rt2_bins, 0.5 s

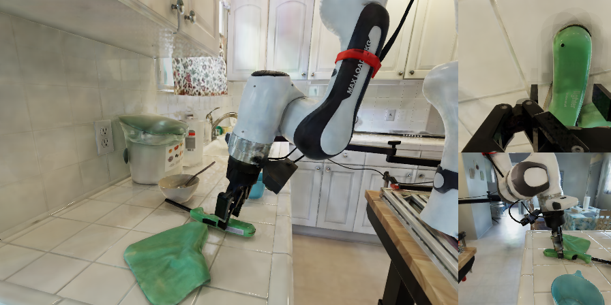R 530 138 26, 25 -7 -97, 23 97 -1, 62. Camera 402 618 311, 25 -94 -23, -96 -27 1

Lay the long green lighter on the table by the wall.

0 128 128 128 127 128 128 191
